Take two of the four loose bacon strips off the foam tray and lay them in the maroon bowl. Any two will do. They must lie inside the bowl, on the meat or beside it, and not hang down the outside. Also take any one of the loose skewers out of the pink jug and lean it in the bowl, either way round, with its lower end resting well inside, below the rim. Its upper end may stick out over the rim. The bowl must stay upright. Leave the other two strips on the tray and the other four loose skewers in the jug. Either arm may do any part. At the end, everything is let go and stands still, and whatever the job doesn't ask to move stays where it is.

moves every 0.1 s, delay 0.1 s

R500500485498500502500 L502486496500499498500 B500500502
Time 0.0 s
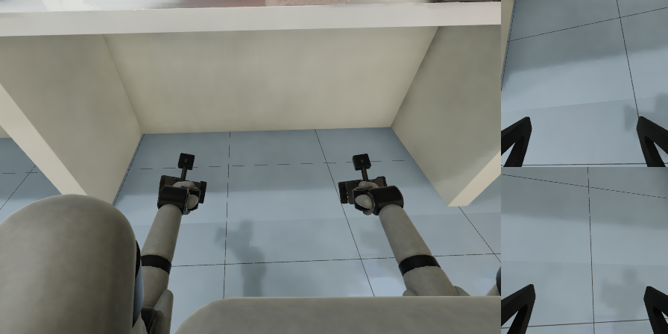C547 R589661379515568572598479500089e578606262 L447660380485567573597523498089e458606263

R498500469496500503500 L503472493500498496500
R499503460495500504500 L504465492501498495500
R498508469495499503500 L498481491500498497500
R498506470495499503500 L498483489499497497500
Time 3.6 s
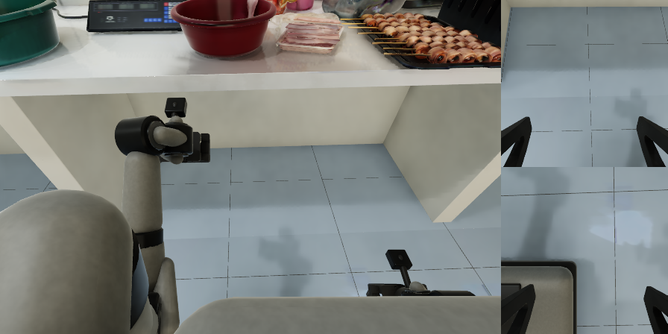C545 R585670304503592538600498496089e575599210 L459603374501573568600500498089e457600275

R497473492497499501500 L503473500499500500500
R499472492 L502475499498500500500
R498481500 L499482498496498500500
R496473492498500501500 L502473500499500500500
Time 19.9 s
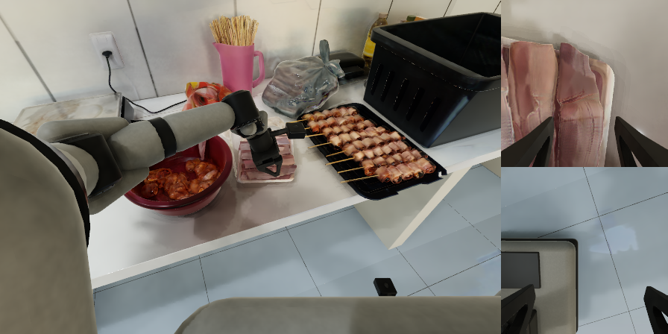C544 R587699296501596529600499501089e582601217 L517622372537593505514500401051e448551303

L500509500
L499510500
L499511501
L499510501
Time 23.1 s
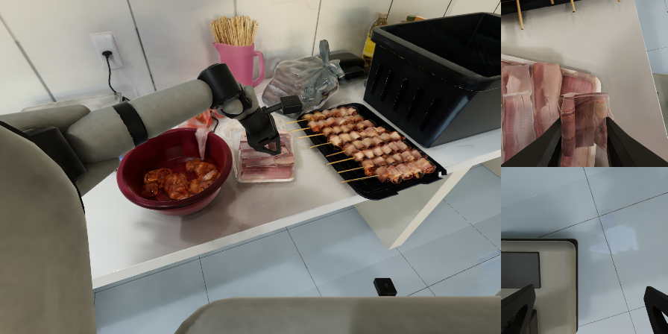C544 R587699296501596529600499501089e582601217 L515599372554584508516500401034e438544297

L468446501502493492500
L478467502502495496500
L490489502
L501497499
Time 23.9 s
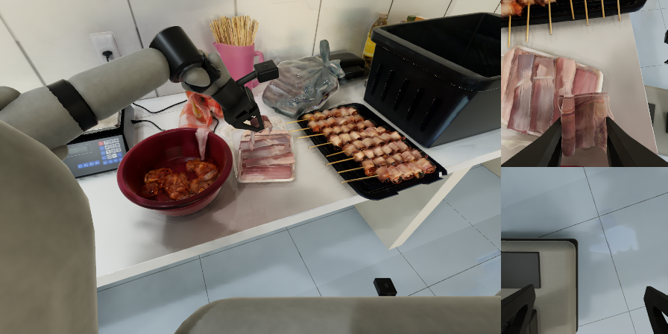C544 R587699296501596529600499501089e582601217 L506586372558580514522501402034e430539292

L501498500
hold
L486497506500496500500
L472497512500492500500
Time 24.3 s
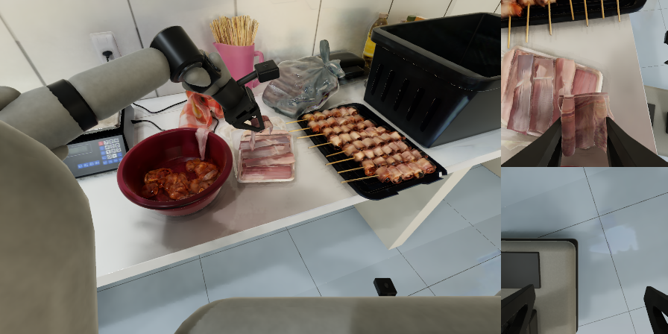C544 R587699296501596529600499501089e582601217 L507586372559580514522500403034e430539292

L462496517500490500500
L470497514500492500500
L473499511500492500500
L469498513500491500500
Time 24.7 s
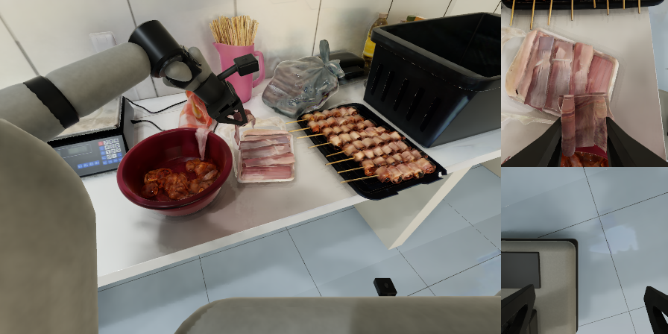C544 R587699296501596529600499501089e582601217 L496584377557580520532501405034e427537290

L462496517500489500500
L469498513500491500500
L472503509499493501500
L468507508499492501500
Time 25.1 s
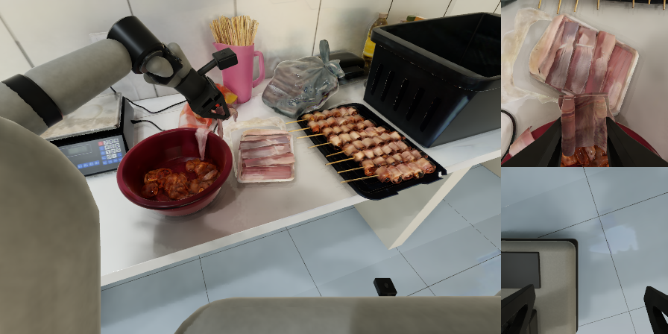C544 R587699296501596529600499501089e582601217 L484584382554580526543501410034e425537288

L461507511499491501500
L471505507499493501500
L479513500499497501500
L480522494500499502500
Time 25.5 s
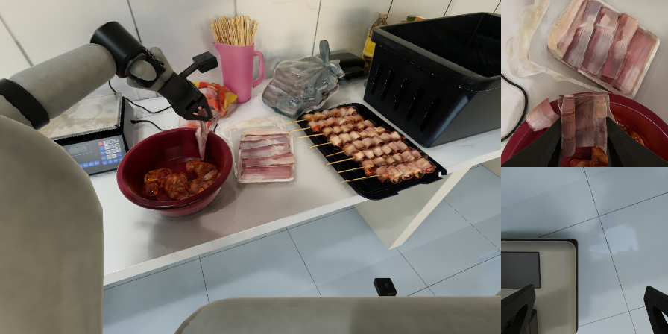C544 R587699296501596529600499501089e582601217 L473587384550581530551500414034e424537286

L477530491499499503500
L481521494
L484521494499500502500
L481525493499500503500
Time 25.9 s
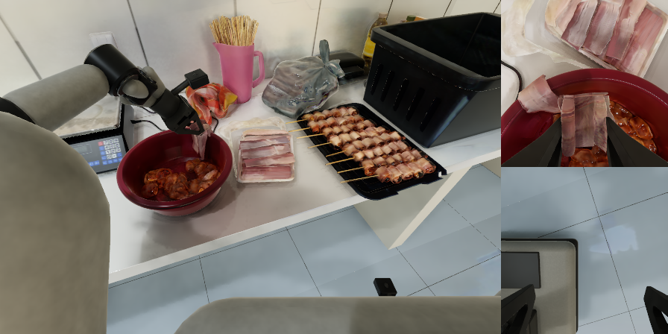C544 R587699296501596529600499501089e582601217 L467595381549582529552500414034e422539283

L477533488498499504500
L482526491498499503500
L482522491499500503500
L479522490499501503500
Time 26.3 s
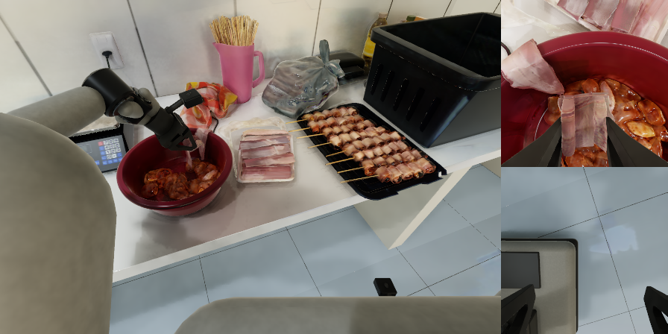C544 R587699296501596529600499501089e582601217 L461606377545585527552499415034e420541280

L474526487499500504500
L480524488498500503500
L483518490
L484512493499500502500
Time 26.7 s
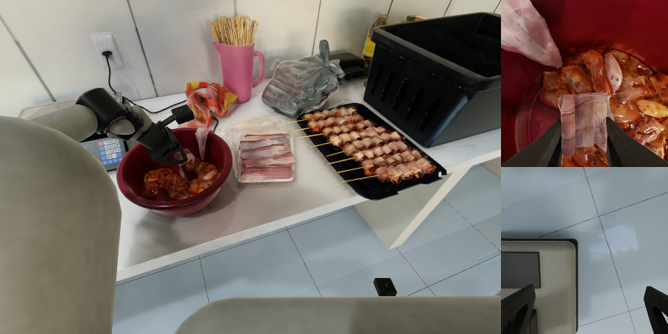C544 R587699296501596529600499501089e582601217 L455613373543587526552499415034e419542278

L483512492
L486511493
L489510493499500502500
L490509494
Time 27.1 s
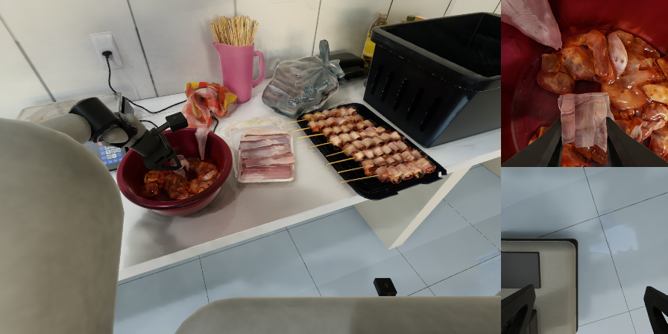C544 R587699296501596529600499501089e582601217 L450618371541588525553499415034e418543276

L491507496
L491506496
L491506496500500502500
L491506497
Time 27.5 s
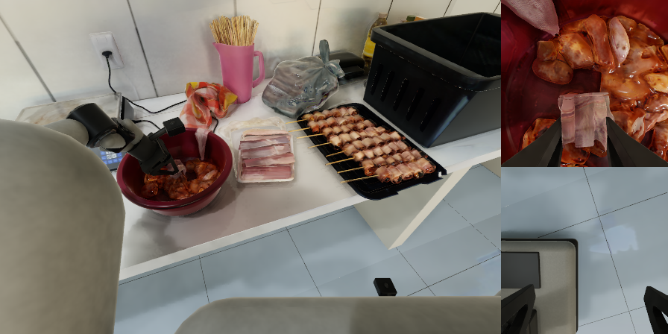C544 R587699296501596529600499501089e582601217 L448620369540588524553499415034e417543275

L493505498
L495503498
L496502499
L496501499
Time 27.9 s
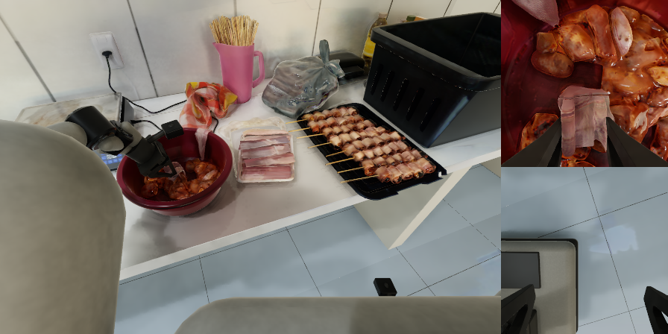C544 R587699296501596529600499501089e582601217 L447621369540589524553499415034e417543275

L497501500
L497501500
L498501500
hold
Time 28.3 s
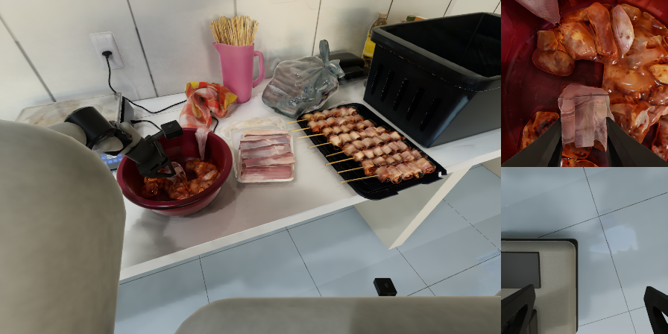C544 R587699296501596529600499501089e582601217 L446621369539589524553500415034e417543275

L499499500500500500514
L499497500500500500514
L511478507501500498509
L523459514502500496500
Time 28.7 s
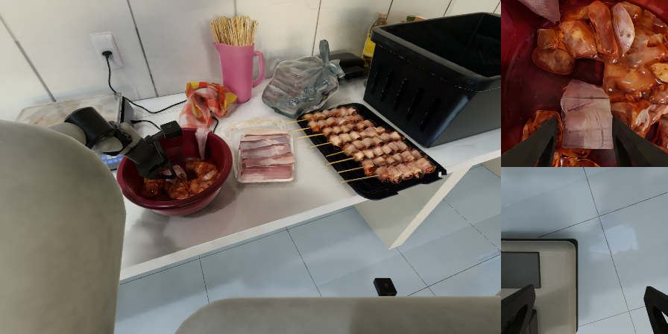C544 R587699296501596529600499501089e582601217 L446621368539589524553500415046e417542275

L535450519503502496500
L541448522504504496500
L544464514502505496500
L542478508500506497500
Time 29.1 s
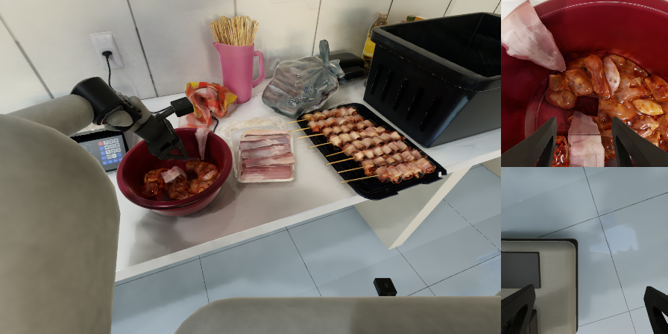C544 R587699296501596529600499501089e582601217 L457606375542587526551501414046e419540278

L540485506499506498500
L527488505500504499500
L527492503500505499500
L531495502499506500500
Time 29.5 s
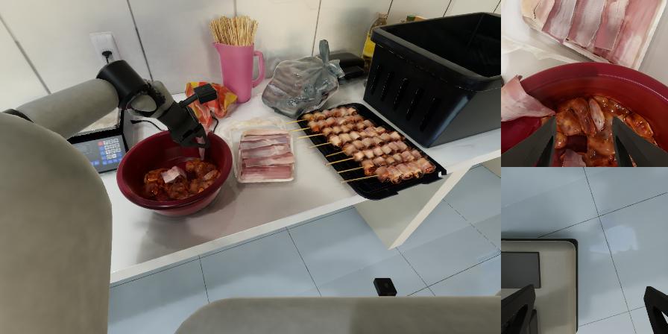C544 R587699296501596529600499501089e582601217 L471601378547585524545501411046e423541284

L541494503498507500500
L530493502499505500500
L527492503500505500500
L530494503499506500500
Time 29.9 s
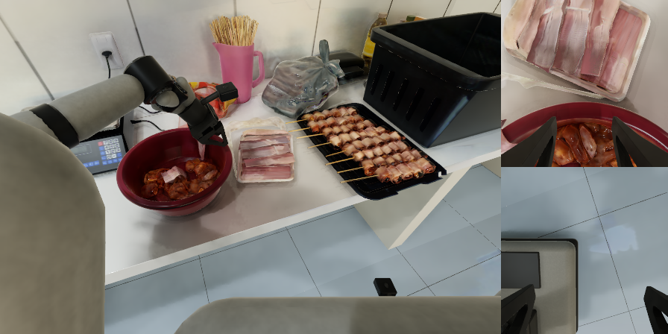C544 R587699296501596529600499501089e582601217 L483601379547586520538501408046e428543290

L541494503499508499500
L530493502499505499500
L527498502499505501500
L529504503499505503500
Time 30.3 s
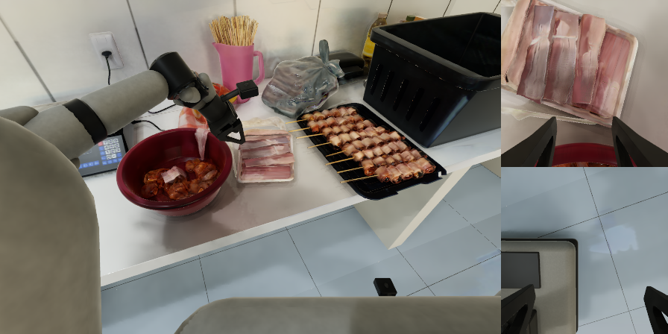C544 R587699296501596529600499501089e582601217 L494601381548586517531501405046e434545295

L540506502498507502500
L530500500498506500500
L521507502499504502500
L518519503499504505500
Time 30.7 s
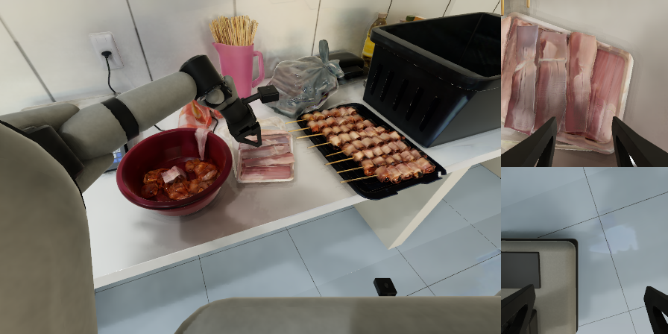C544 R587699296501596529600499501089e582601217 L504604382546588513526500403046e441547300

L524524500498505505500
L524513498498505502500
L516510500499504502500
L511513500499503503500
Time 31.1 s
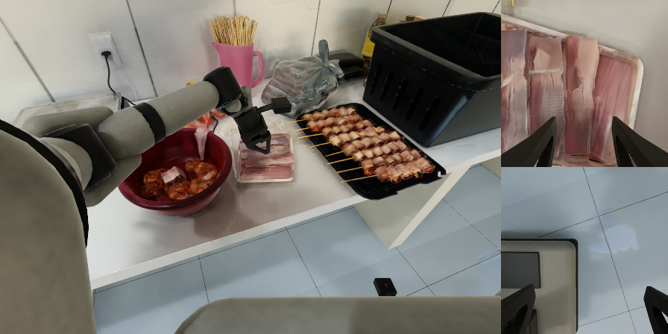C544 R587699296501596529600499501089e582601217 L511613383542590510521501402046e448549304

L510514498498502503500
L512508499499503501500
L510507499499503501500
L507507498
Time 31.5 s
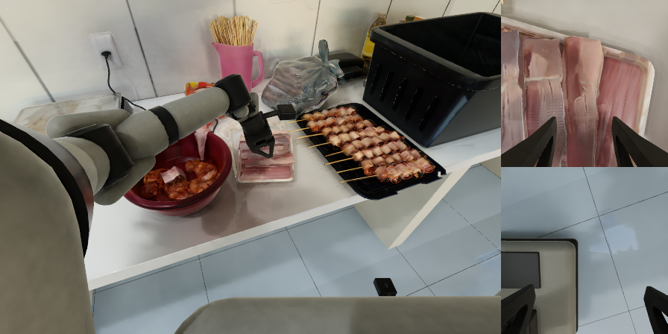C544 R587699296501596529600499501089e582601217 L513617384538592509519502402046e452550305

L507507497
L507506497498502501500
L506506497
L507505497
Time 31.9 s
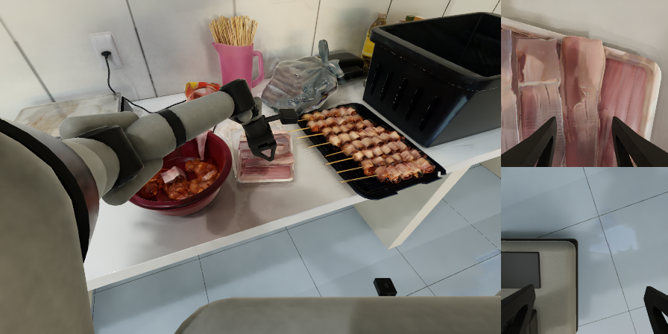C544 R587699296501596529600499501089e582601217 L514620384537593508518501402046e454551306

L506502498
L503501498
L502499499
L503499499
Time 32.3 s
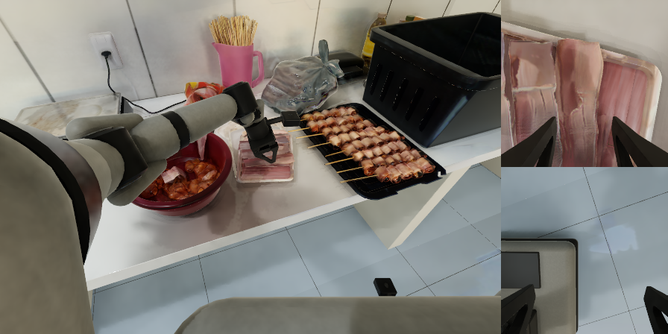C544 R587699296501596529600499501089e582601217 L515622384537593507518501402046e455551306

L503499499
L502498499
hold
hold
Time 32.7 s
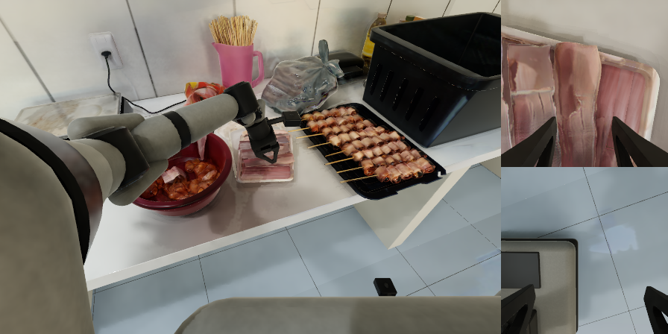C544 R587699296501596529600499501089e582601217 L516621384537593506517500401046e456551306

hold
L500501502
L500504504
L501505505
L502506503
L502506501
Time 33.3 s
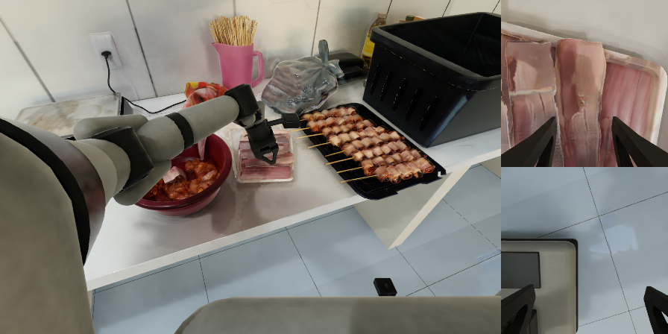C544 R587699296501596529600499501089e582601217 L515624385536593506517500401046e457552307

L501505500
L500505501
L501505502
L501504502
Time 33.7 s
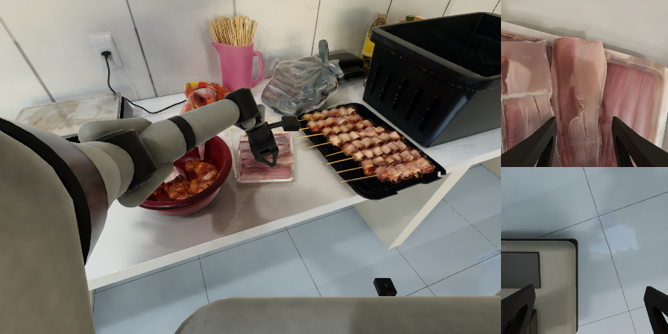C544 R587699296501596529600499501089e582601217 L515626384536593505516499401046e458553307

L501505501
L501506501
L500500500
L500500500
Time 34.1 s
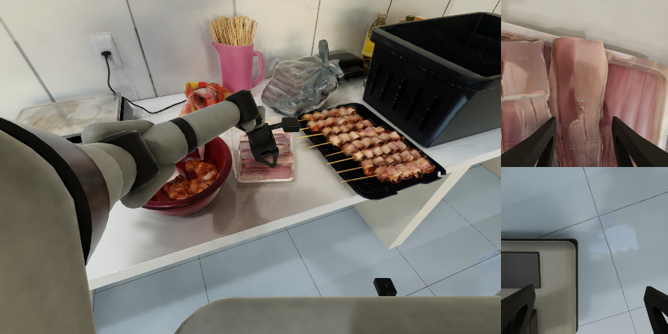C544 R587699296501596529600499501089e582601217 L516627385537593505516499401046e459553307

hold
hold
L500502500
L500504500
L499503501500500500495
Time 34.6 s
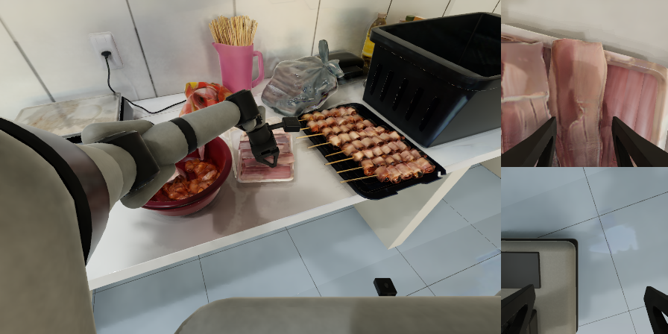C544 R587699296501596529600499501089e582601217 L516627385537593505516499401046e459553307

L499503501500500500495
L499503500500500500492
L498502499500500500492
L498502499500500501492
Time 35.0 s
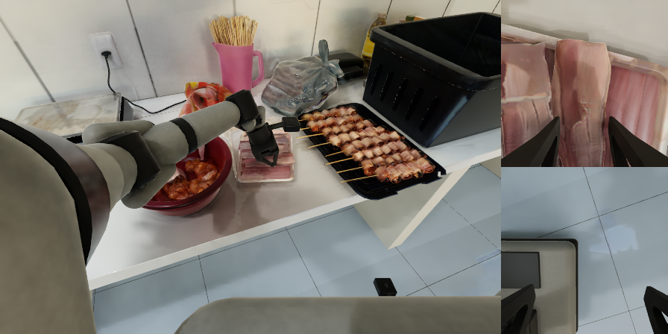C544 R587699296501596529600499501089e582601217 L516627385537593506516500401038e459554307

L500502499500500500492
L500502499500500500495
L500501499500500500495
L500478499500500497506
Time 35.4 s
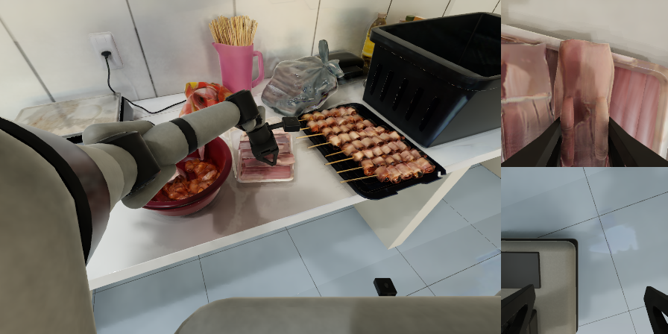C544 R587699296501596529600499501089e582601217 L516627385537593506516500401035e457553306

L501455500501500493500
L496440502502499491500
L491434505502498492500
L484435503502497492500
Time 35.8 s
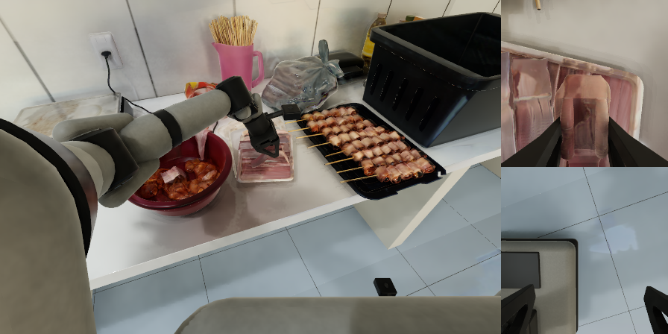C544 R587699296501596529600499501089e582601217 L517613383546589506516499401035e451550305

L480439499502496491500
L472443496502494492500
L468446496502493492500
L479465500502496496500
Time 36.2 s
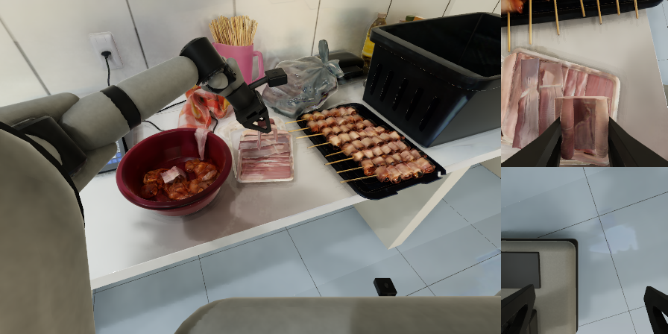C544 R587699296501596529600499501089e582601217 L510591381557582510521498402035e440544300

L490486502
L500496500
L501496499
L501495500
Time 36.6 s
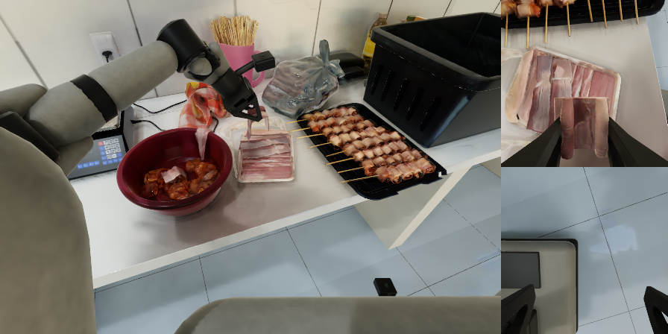C544 R587699296501596529600499501089e582601217 L505585382558580514524500403035e436541297

L501495500
L501496500
L501498499
L501498500
L501498500
L501498500
L501498500
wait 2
L485498498500495500500
L470497497500490500500
